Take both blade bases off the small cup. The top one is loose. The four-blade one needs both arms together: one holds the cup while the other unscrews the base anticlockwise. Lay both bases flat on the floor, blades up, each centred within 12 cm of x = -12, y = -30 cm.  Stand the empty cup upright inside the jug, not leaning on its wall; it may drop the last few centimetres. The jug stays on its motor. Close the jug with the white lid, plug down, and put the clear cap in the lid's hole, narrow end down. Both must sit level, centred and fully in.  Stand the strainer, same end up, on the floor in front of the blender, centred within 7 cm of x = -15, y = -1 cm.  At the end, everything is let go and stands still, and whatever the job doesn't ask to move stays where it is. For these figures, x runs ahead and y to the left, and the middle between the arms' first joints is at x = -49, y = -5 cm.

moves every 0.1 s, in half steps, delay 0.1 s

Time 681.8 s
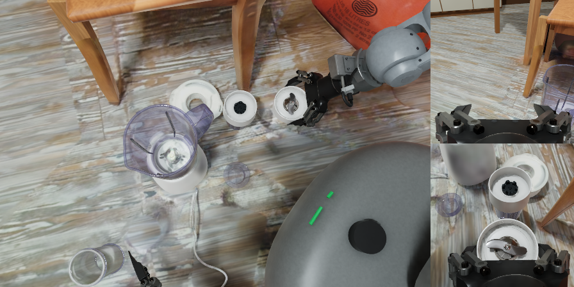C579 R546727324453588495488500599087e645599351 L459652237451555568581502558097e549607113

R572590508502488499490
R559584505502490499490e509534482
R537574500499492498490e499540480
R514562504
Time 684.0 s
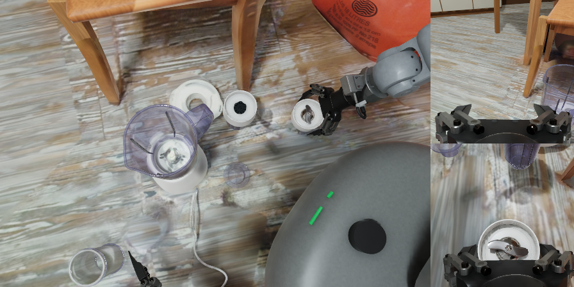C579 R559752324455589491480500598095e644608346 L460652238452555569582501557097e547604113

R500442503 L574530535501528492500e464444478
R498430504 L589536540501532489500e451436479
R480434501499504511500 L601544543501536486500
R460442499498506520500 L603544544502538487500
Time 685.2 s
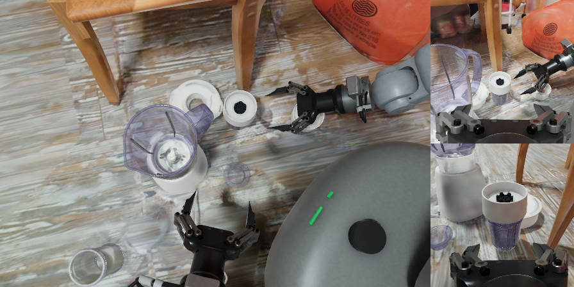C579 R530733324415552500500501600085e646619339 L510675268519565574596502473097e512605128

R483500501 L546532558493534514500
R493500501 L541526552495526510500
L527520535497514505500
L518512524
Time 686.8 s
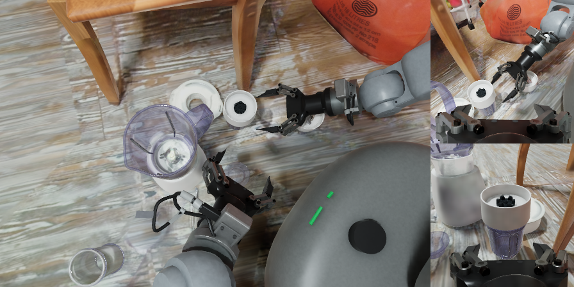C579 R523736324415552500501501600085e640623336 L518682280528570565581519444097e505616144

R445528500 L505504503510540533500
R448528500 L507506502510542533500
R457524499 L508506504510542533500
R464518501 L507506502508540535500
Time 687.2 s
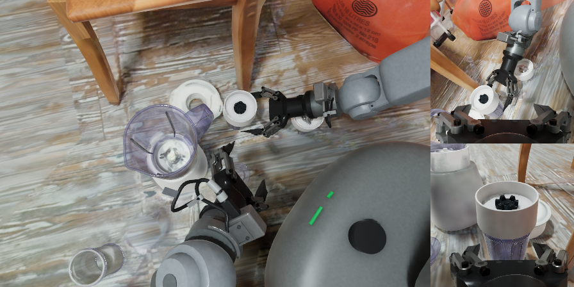C579 R513741323415552500500501600085e633629332 L518683281529572562553542426097e501614147

R476512502e487518482 L508504504508540535500
R484506500e493514485 L512502505510542533500
R496504501500502500460 L511502504510542533500
R500502500500502500460 L510504502509540532500
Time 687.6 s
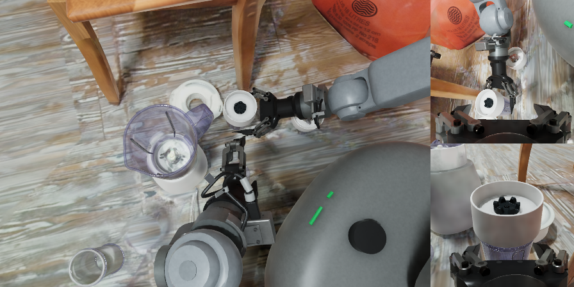C579 R510742324415552500501501600075e630631330 L518684282528576559517557419097e498613150

R500502500500502500460 L510502505508532525500
R502502499500500500460 L508502504507526520500
R503502500500500500460 L506500500503514510500
R503502500500500500460 L506498500
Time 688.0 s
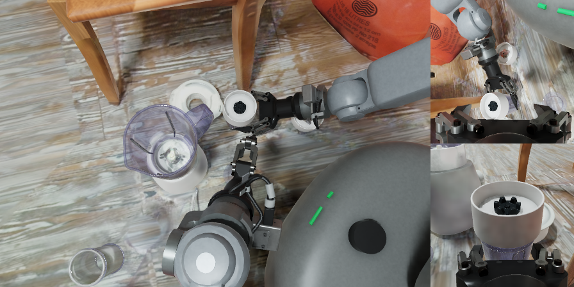C579 R509742324415552501501501600069e630631330 L518685283527577557493561421097e496613152

hold
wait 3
R507488499 L504506505502512509500
R514474498 L505510509504522515500
R522462495509492495490 L506518513507532520500
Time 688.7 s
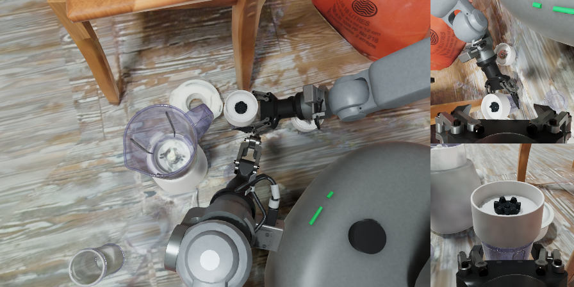C579 R512741324415553501501501600069e632629332 L520685284528578556484562423097e495613154

R526458491516486491490 L504522517508540528500
R532460486526478484490 L507526520509544529500
R539470478533472477490 L507524520509546529500
R536472472536470478490e519458531 L504528517507544530500
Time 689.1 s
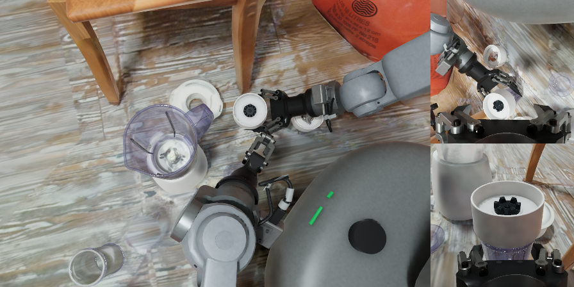C579 R519736322423564500486483597069e636621339 L520690288529580552448559438097e494615160

R537476469536470478490e515466524 L507526520509544529500
R529476476527476482490 L510526518508546528500
R519476479521482488490 L507526518507546530500e466476547
R514484486512490493490 L507526520507544530500e460466549
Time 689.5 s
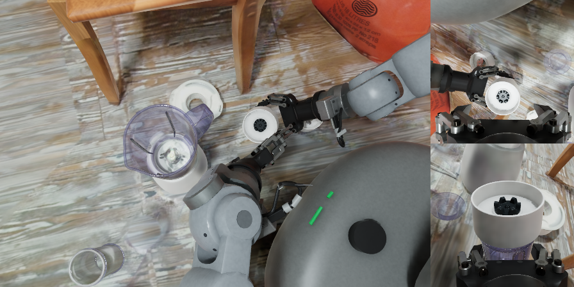C579 R526733317433574503465466587069e638616343 L522694294527583548419547465097e491615168

R506488485504494499490 L505526519507546530500
R499490496 L509528516508546528500
R496492498 L506526516508542528500
R494492500 L506524513505532522500e470462549
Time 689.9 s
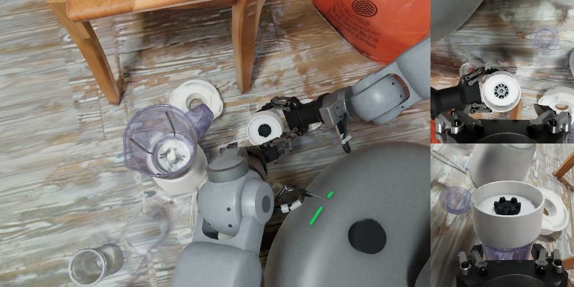C579 R528733315434575502463465586069e639614344 L523698298524586545404528496097e485610177

R493492501 L507520512503524516500e469456550
R494492500 L498516507501514510500
R494492500 L501512504500506503500
R496494501 L500506503e490484513
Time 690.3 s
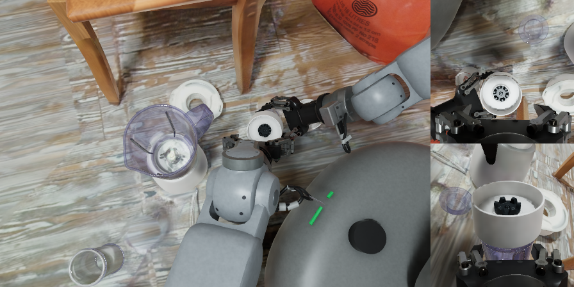C579 R527732315434575502463464586069e639614344 L525701300523587544403522508097e482606184

R496498501 Le491484511
R498498501 L496500501
hold
hold
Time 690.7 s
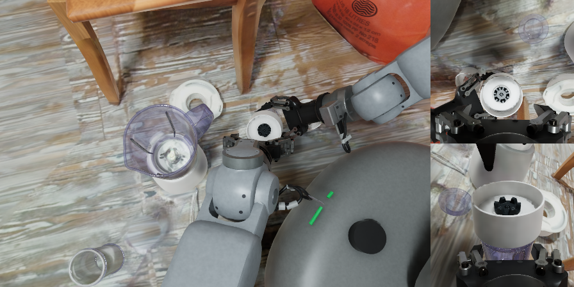C579 R527732315434575502463464586069e639614344 L525701301523587544403522508097e481604186

hold
L502514506
L507526512
L513542515
L517550517e502502546
L515552518e500498550
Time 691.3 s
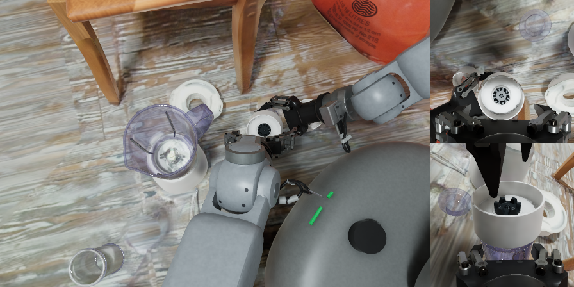C579 R527732315434575502463464586069e639614344 L527708305524586544403522508097e482606191

L505548519
L503540516
L505534512
L505522506
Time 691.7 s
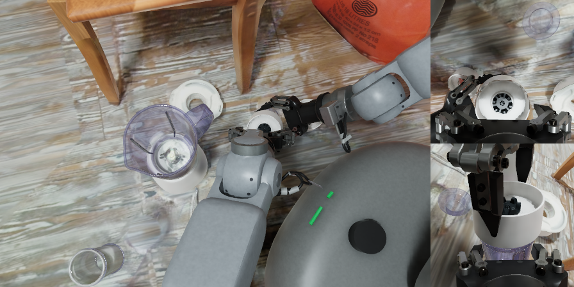C579 R527732315434575502463464586069e639614344 L528715308523587544403522508097e483607198

L503514503e498492520
L503508500500500500460e496490514
L500502500500500500460
L500500500500500500460
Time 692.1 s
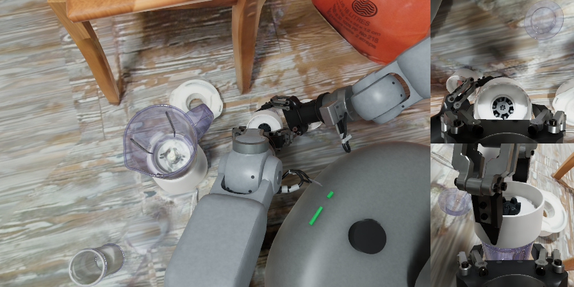C579 R527732315434575502463464586069e639614344 L529717309523587544403522508088e483607201

L500500500500500500460
L500502500500500500460
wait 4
L500500500496484493490
L499500498491468484490
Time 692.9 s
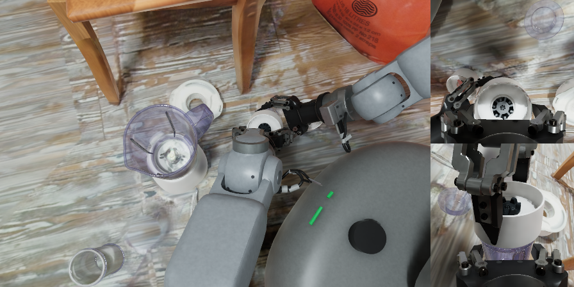C579 R527732316434575503463464586069e639614344 L529717309523587544403524504088e484609200

L500500497488450473490
L499500498486440468490
L500500500484436466490
L500500500484434466490
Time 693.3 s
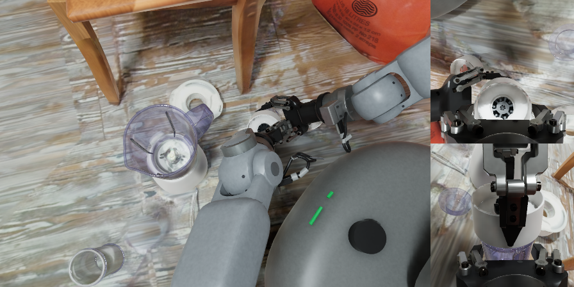C579 R527732315434575502463464586069e639614344 L529718308524586545417542462088e488615195

L500498500484432466490
L502498499486432465490
L502498499486434465490
L502498499485434463490
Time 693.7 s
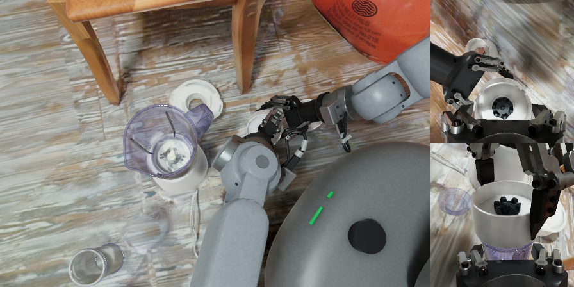C579 R527732315434575502463464586069e639614344 L529718306523585547459552425088e493622190

L502496499484436466490
L502496499484436466490
L502492499488448473490
L500490497492460478490
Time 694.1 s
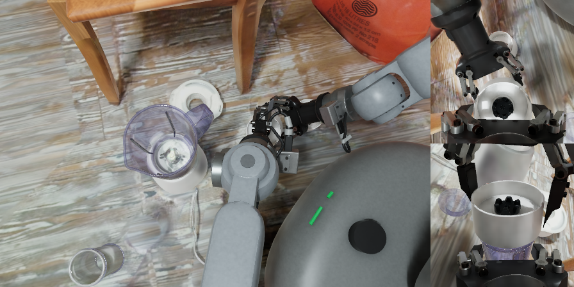C579 R527732315433575502463464586069e639614344 L529718305521586547508546412088e498628187

L500486497497478487490
L499484496498490494490
L499484496
L500484497
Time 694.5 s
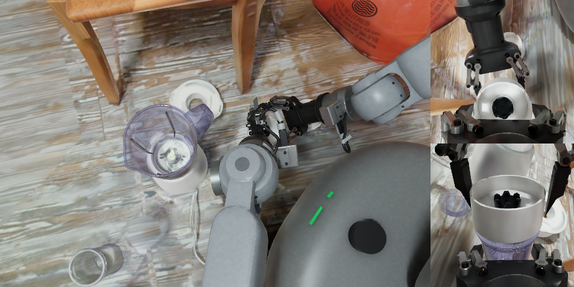C579 R527732315433575502463464586069e639614344 L529716304521586547521543412088e500629185

L502490499
L501494502
L501494502
L501494502
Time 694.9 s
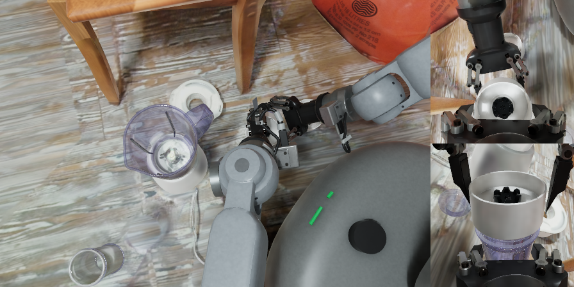C579 R527732315433575502463464586069e639614344 L529716303521586547521543412088e500629184

L501496502
L501496502
L501496502
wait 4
L495484491
L491468484
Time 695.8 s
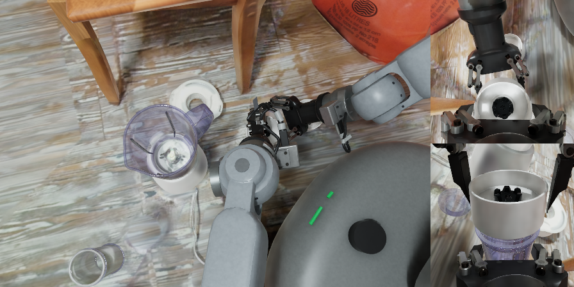C579 R527732315433575502463464586069e639614344 L529714303522586547521543412088e499628182

L489448478506504500490
L492436475513508500490
R498504486488498505490 L495434473524514498490
R497508474478494508490 L502434475533520496490
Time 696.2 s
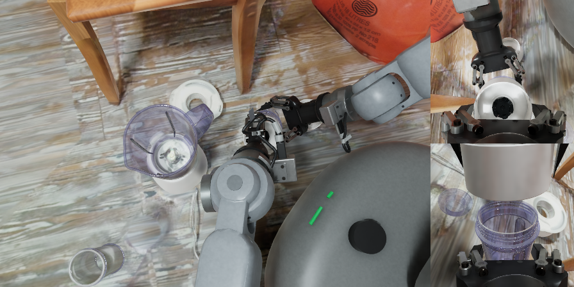C579 R526732314432573499463466586069e639614344 L527703298525580554516551416088e496623173

R501516467468492511490 L507442471542526494490
R499518462459490514490 L509440477549528496490
R501524460459488514490 L506450476549528496490
R496524464460490515490 L511454483547530494490
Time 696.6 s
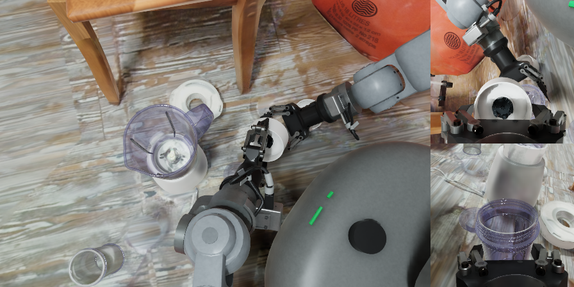C579 R526734305427563474458487590069e638618341 L529690295541557571502577436088e495616158

R497530471468492511490e482548463 L504468489547530494490
R496534480478494508490e482548460 L503476495547528494490
R494528492488500505490 L504482499546528493490
R493526498 L507482502546528493490
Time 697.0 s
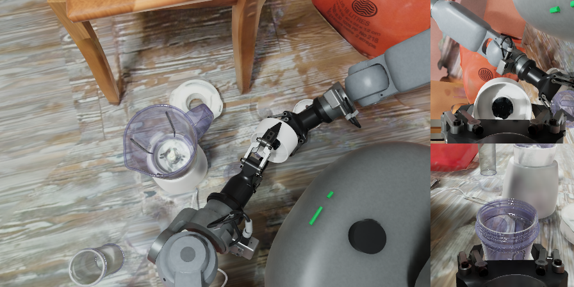C579 R526740300425552461454500589069e635625336 L532681295561528574495595469088e496616158

R496518498 L503484503545526494490
R497510497 L500482506543526495490e481512574
R499504498498500501522 L500484506534520497490e471496571
R500502497498500501522 L500490503526514499490
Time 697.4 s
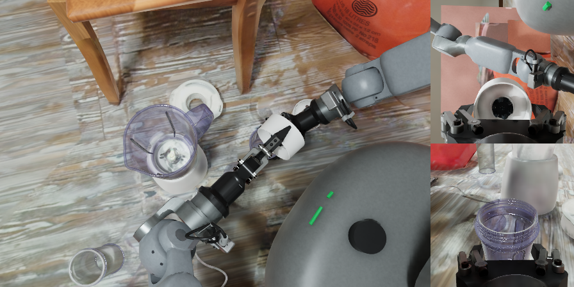C579 R525742300424552461454501589070e633627334 L534675297575502567496600502088e495620168

R500502497500500500519 L503496500513508500490
R500500497500500500506 L503498503e482484523
L501496502e482482513
Re508506494
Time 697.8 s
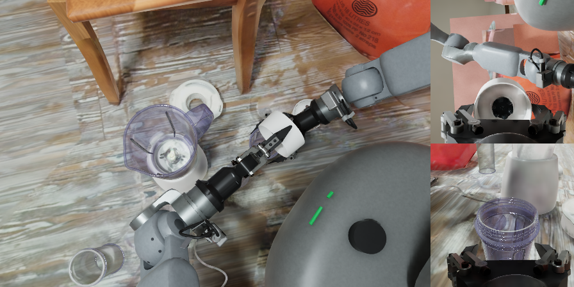C579 R526743300424552461454501589089e633628333 L534674297577499564496600507088e492619174

Re508504494 L503500497
hold
hold
hold
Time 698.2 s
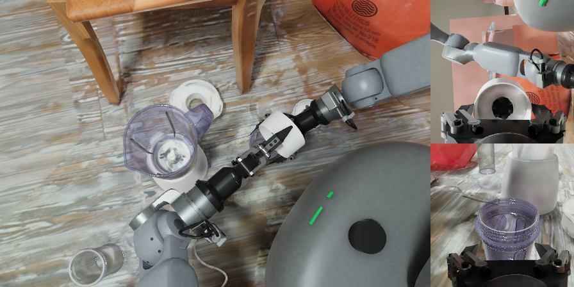C579 R525743299424552461454501589089e635627334 L535674297577499564496600507088e491618174

R515490508
R530480517
R549466530
R560456533
R560436533497498503507
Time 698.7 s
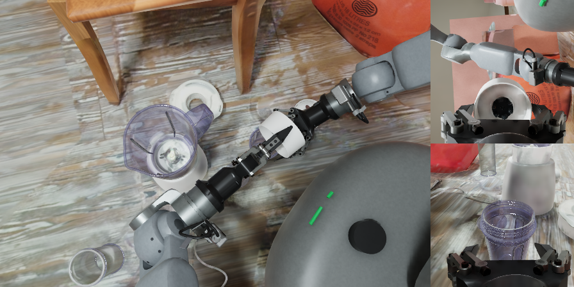C579 R533736303424552460454501589089e642622337 L535674297577499564496600507088e491618174

R553420531494498505507e576448519
R543402526492498506505e578444515
R536390524491498508500
R529382522488498510500
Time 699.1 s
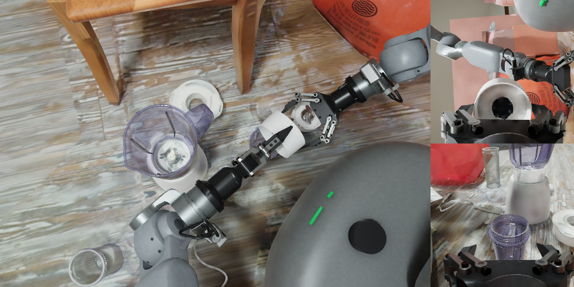C579 R543718307423546455452505588095e655611341 L535674297577499564496600507088e491618174

R531384518486496512500
R518386509479492515500e544464499
R505386503473490520500e532486491
R486390499468490524500
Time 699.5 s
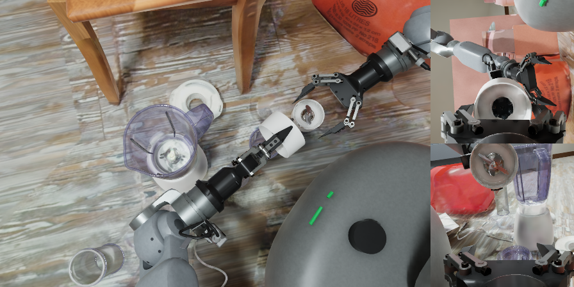C579 R546694307422529445446514583095e662603343 L535674297577499564496600507088e491618174

R479398494465490527500
R478416490471492522500
R480432488479494515500e503528482
R485450494489496509500e514518483
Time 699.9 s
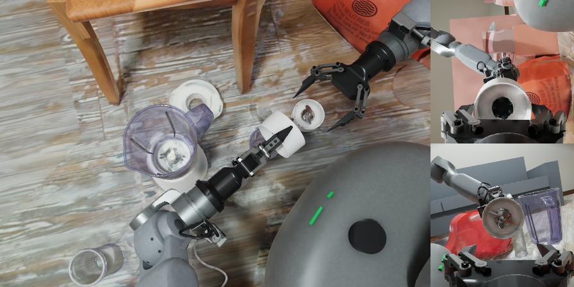C579 R543676305424505436438523575095e662605341 L535674297577499564496600507088e491618174

R487464500
R493480501
R500494500
hold
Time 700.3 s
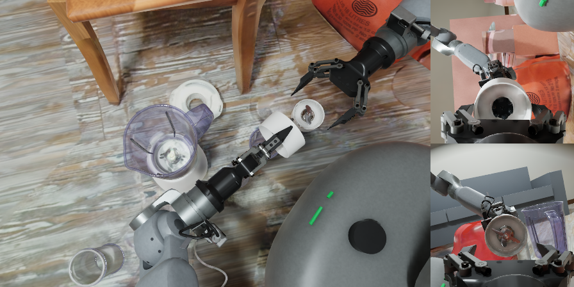C579 R542671304423502436438523575095e663607340 L535674297577499564496600507088e491618174

hold
R491500492
R479500484
R466498472
R456496464
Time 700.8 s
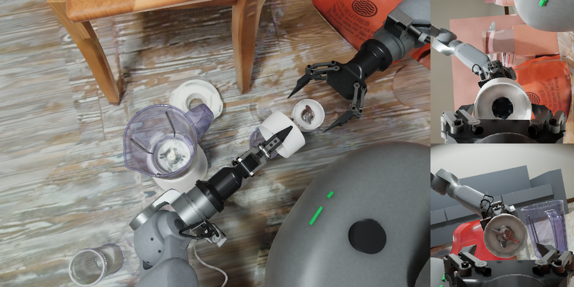C579 R538672302423503436438522575095e662609339 L535674297577499564496600507088e491618174

R458496460e492536481
R459496461e493538477
R464492473
R469492479
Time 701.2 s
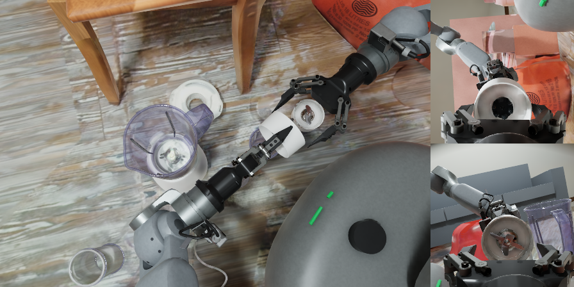C579 R530671295423503436438522575095e660613337 L535674297577499564496600507088e491618174

R481498484
R488498489
R496500495500500500460
R499500498500500500460e504508492
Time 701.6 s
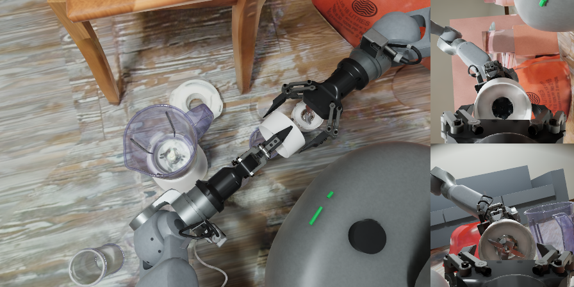C579 R528671293423502436438522575086e659615336 L535674297577499564496600507088e491618174

R499500498500500500460e504508492
R499500498500500500460
R499500498500500500460
R500500500500500500460
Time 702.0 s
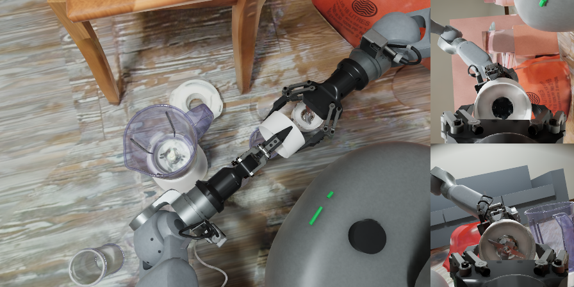C579 R528671293423503436438522575085e660616336 L535674297577499564496600507088e491618174

hold
hold
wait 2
L500500500502502499514
L500500500502502499510
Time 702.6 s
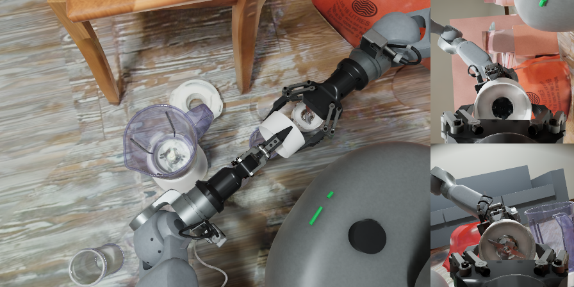C579 R528671293423503436438522575085e660616336 L535674297577498564496600508088e491618174

L500500500500500500508
L499504498
hold
hold
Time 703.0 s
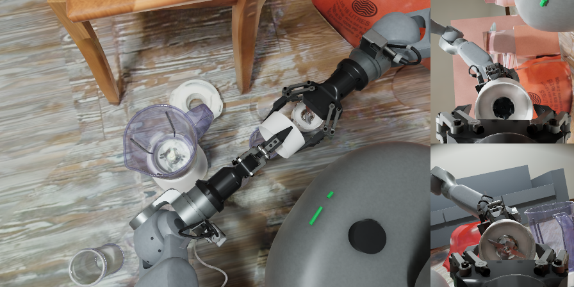C579 R528671293423503436438522575085e660615336 L535674297577498564496600508096e491618174

hold
R514502514 L486502486
R532504528502500499490 L471504475498500501500
R542524553508504488490 L461514473490496506500
R547538568512508480490 L462518477482492510500e472452474
R544558578519514466490e546450508 L481520490475488513500e471446469
